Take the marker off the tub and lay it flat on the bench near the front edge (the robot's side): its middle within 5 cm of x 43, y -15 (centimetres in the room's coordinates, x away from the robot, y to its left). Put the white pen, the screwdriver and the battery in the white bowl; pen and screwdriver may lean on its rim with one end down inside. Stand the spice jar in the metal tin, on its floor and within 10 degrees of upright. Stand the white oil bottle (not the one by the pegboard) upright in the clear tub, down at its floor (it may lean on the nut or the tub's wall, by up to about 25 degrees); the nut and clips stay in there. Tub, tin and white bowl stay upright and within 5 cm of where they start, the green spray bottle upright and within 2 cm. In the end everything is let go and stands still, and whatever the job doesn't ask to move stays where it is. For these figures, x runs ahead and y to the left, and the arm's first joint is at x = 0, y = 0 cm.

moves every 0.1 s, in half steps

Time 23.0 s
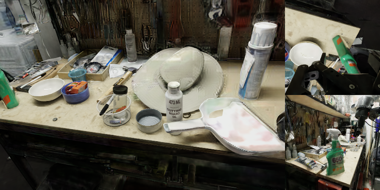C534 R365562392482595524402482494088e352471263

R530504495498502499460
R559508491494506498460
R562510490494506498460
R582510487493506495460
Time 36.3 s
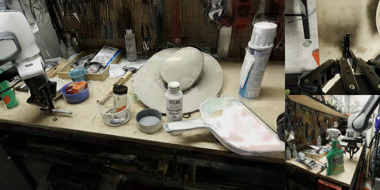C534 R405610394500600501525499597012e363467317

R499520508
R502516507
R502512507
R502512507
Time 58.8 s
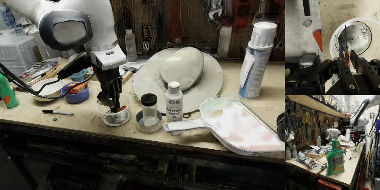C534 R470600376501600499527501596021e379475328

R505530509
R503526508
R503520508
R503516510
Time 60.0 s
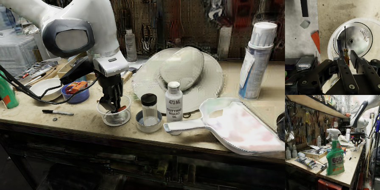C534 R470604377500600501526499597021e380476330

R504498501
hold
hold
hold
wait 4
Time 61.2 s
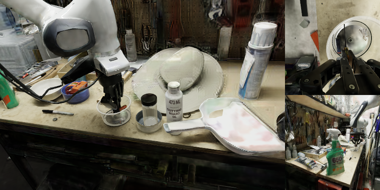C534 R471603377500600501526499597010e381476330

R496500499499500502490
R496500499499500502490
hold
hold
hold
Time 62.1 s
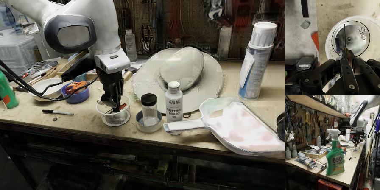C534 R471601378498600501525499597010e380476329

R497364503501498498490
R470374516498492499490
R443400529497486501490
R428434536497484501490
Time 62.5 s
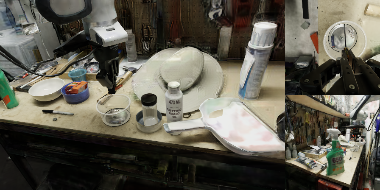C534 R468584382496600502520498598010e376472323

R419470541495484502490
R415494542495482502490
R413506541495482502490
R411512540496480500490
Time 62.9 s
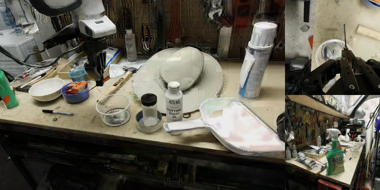C534 R457583390493600501510500599010e373471323

R409510539496478500490
R410508538497478501490
R410506538497478501490
R410504538499476504490
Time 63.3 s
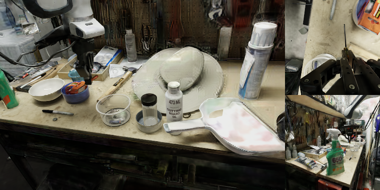C534 R445586399490600499500501600010e371471325

R410504538499476504490
R412504538499476504490
R411506540500476504490
R412508543500476504490
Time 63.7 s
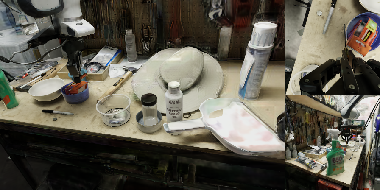C534 R433587406487599497488502599010e369471326

R411510545500476504490
R411514546500476504490
R414516548500478504490
R416518551500478506490
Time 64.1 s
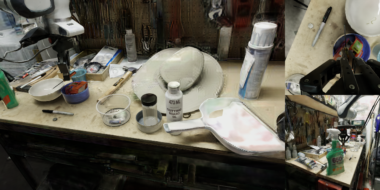C534 R420588414485599495476501597010e367471328

R417518551500478506490
R420516555500478506490
R422518557500478504490
R426522557500478504490
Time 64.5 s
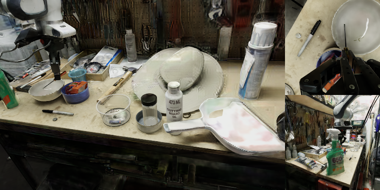C534 R407591421482598494465500594010e366473332

R432522553499480504490
R450518540499484504490
R470528527499490502490
R487534516
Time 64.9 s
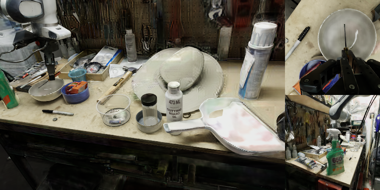C534 R399594426480598491458499591010e365475336

R496540509
R498538510
R501534513
R502528516504498495490
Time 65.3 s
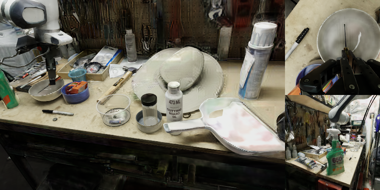C534 R398599426479597489457501590010e365476339

R502526516506498496490
R502524516506500496490
R502524516506500496490
R503522514506500496490
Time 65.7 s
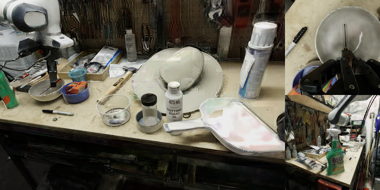C534 R398602426479597489456500590010e366477340

R503516514506500496490
R503510514506500496490
R504506512506502496490
R504504512506502496490
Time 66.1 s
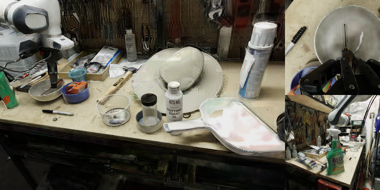C534 R398603426479597489456500590010e366478341

R504504512504502495490
R501504509
R500504504
hold
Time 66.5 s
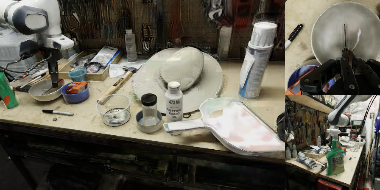C534 R399604428480598491456499590010e366478341

hold
hold
hold
hold
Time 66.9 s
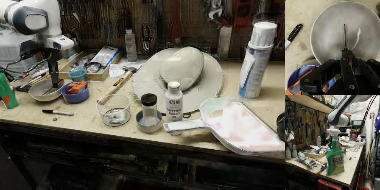C534 R399604428480598491457499590010e366478342

hold
hold
hold
hold
hold
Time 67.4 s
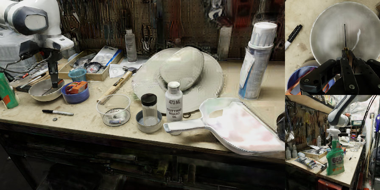C534 R398604428480598491457499590010e366478342

R501498496501498498516
R501498496501498498516
R501498496501498498516
R501498498500500500508
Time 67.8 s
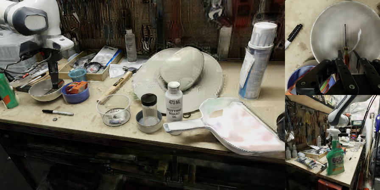C534 R398604428481598491457500590026e365478342

R501496498
R501496498
R501496498
R501496498
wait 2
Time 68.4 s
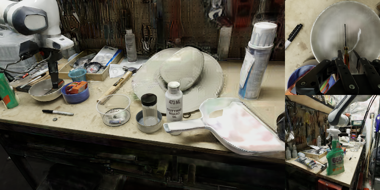C534 R399604428481598491457499590026e365478341

hold
R501468496497504497500
R501438496494508493500
R525408480489514489500
R546388465484520487500
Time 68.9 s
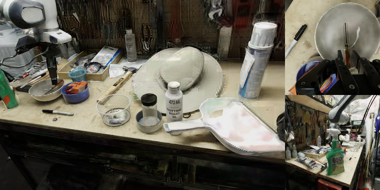C534 R401597427484598490461503592026e365476338

R567412451484520487500
R579446447485518488500
R580480444487516490500
R557500460490510494500
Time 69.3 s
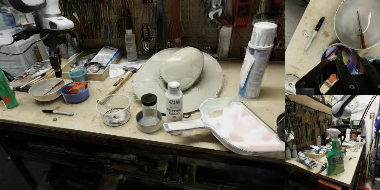C534 R412587419490599487470510595026e365473333

R557508458489510496500
R560510457487510495500
R571510451488512493500
R558510461489508496500
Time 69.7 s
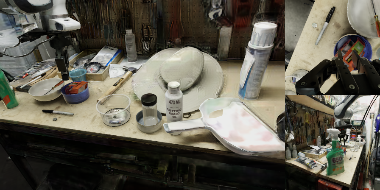C534 R421588413493598484476514596026e366473332

R561512460489508496500
R566512459487510495500
R577514453488510493500
R561514464489508496500
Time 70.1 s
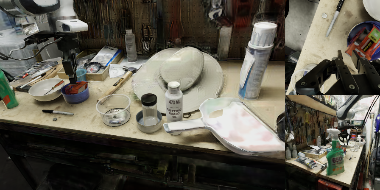C534 R429588407495598481481518597026e368473332

R564514463490508494500
R569514463488510493500
R581514459488510493500
R566512470490508494500
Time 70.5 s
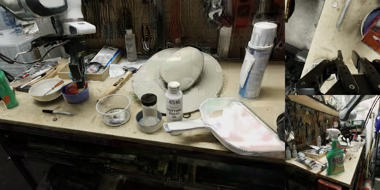C534 R440590398497597477487522597026e370474332

R572512470490508494500
R576512470488510491500
R587514465488510491500
R572512475490508494500
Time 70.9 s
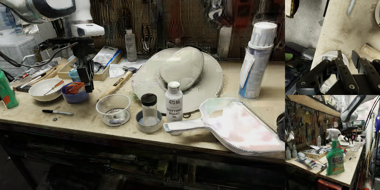C534 R447590393499597475493525596026e372475332

R575514474490508494500
R574512476490508494500
R574512476490508492500
R569512478490506494500
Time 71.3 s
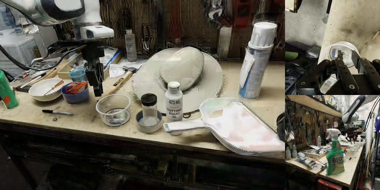C534 R456591387500596472498528596026e374476334

R557512486490504494500
R550510492491504494500
R543510495493504495500
R540508496493502497500
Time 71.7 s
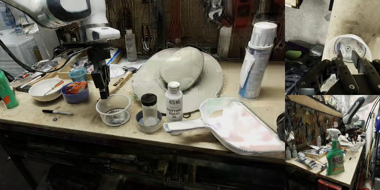C534 R462592383502595470502530595026e376478336

R537508498493502497500
R536508497493502497500
R536508497493502497500
R534508496494502498500
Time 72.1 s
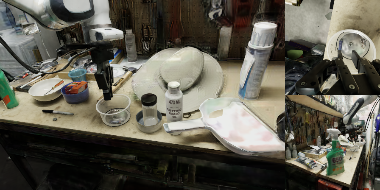C534 R465592382502595468504531595026e377478336

R530508499494500498500
R525506503
R521506506
R519506507
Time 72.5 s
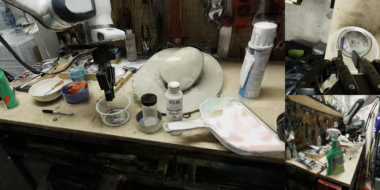C534 R467592381503595468505532595026e378479337

R517506507
R517506507
R515506506
R511506504
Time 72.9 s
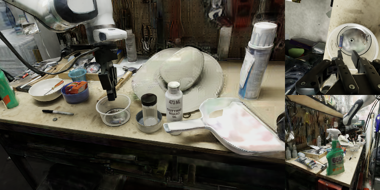C534 R469593382504594467505533594026e378480338

R504504501
hold
R496496500
R494494500
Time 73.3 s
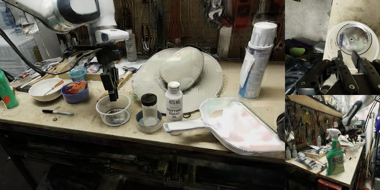C534 R469594382504594466505534594026e379481340

R494496500
R494498500
R494498500
R496498500
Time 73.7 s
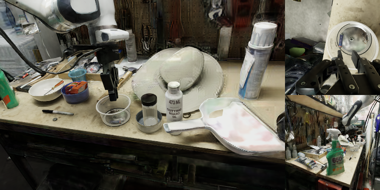C534 R469594382503594466504534594026e379481340

R496498500
R496498500
R490516492502510501487
R487536484502518501487
R486558475502518501490
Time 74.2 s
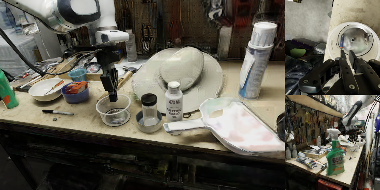C534 R469595380502594465506535594014e379481340

R488572476502516501500
R493570484503512499500
R500566494503510497500
R503560499506508496500
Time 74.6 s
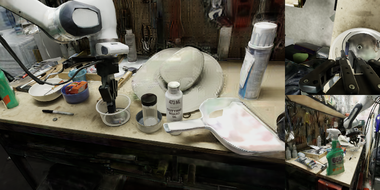C534 R467602376499593463509537593013e380482340

R505546504506508496500
R506544502507506494500
R506540502507506494500
R505538504506506496500
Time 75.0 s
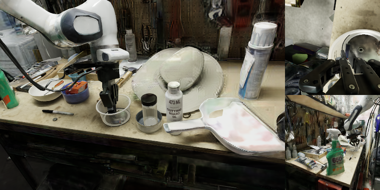C534 R467606375499593464509536593013e381483341

R505536504506506496500
R505536504506506496500
R507532505506506496500
R505532504506506496500
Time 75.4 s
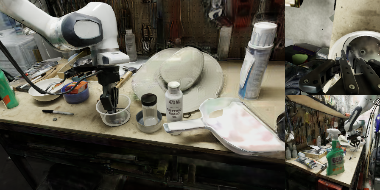C534 R467608374499593464509536593013e381484342

R506530507506506496500
R506530507506506496500
R506530507506506496500
R505528509506506496500
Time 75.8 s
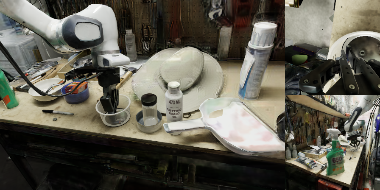C534 R467609374499593464509536593013e382484342

R505524509506506496500
R505522509506504496500
R505520509506504496500
R504518506504504495500
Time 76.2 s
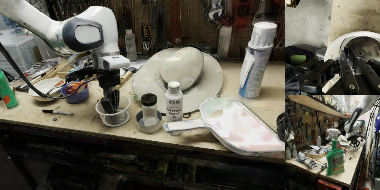C534 R467611375499594465510535593013e382485343

R503512503
R504506501
R502506501
R501506498
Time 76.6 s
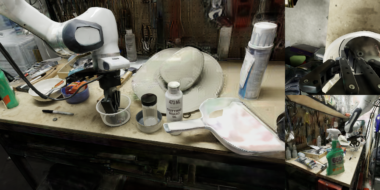C534 R467612375500594466512533593013e382485343

R501504498
R501504498
R501504498
R501504498
R501504498
R501504498
R501504498
R501504498
R501504498500500500486
R501504498500500500486
R501504498498500499488
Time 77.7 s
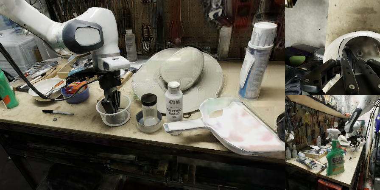C534 R468612375500594467512533594010e382485343

R499504497498500499490
R499504497498500499490
R499504497498500499490
R499504497
R499504497
R499504497
R499504497
R499476508
R499448519
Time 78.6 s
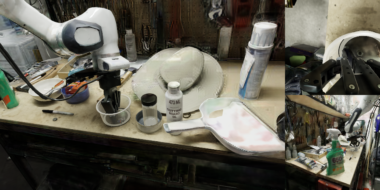C534 R468612375501594467513533594010e382485343

R498406533
R496366548
R473342558501496503490
R473368541
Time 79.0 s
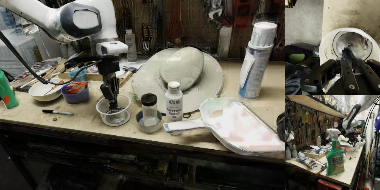C534 R467600383502595468512531594010e379483342

R457372539501494503490
R439404530503492503490
R424424530503488503490
R411438529506486502490
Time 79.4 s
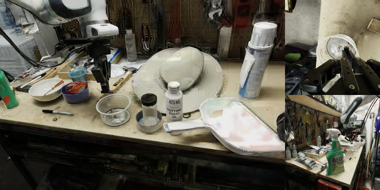C534 R460591392502596472508527596010e375479338

R400454525506484502490
R396462524508484501490
R398468524511484500490
R428470513509488499490
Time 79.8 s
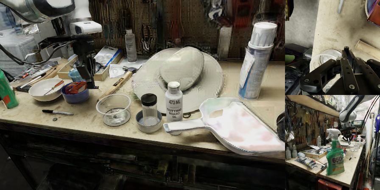C534 R446590398502597476501524597010e370475334

R429470511509486499490
R428470514510486497490
R417472521512484498490
R434470515510486497490
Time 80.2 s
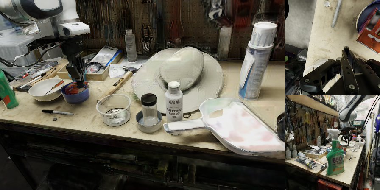C534 R437590401502598480497520598010e368473331

R430470515510486497490
R429470517512486498490
R418472523512484496490
R436472516510486497490
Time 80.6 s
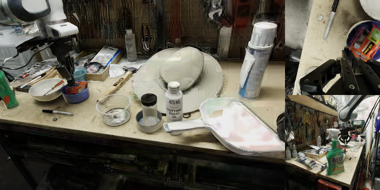C534 R427591406503599486491515598010e365471328

R431472516510486497490
R431472518512486498490
R420472524514484497490
R436470516510488497490
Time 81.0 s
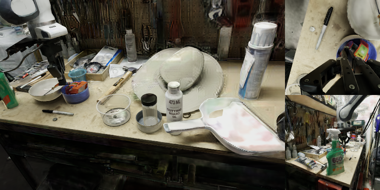C534 R415592411504600491484509598010e363469325

R431472518510486497490
R429472522512486498490
R418474528513484499490
R437474518512488498490
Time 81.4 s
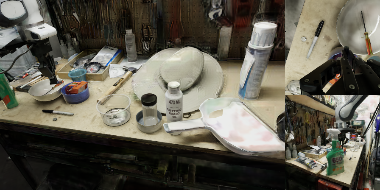C534 R405592416504600496478505598010e361469323

R443496514509490499490
R453516511509490499490
R454530512509490499490
R464522509506492500490
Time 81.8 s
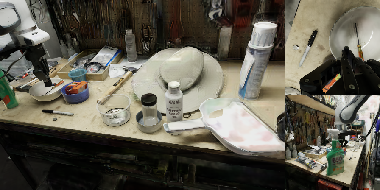C534 R398597418505600500474501597010e360469324

R476526508
R488524508
R494522509
R495520507
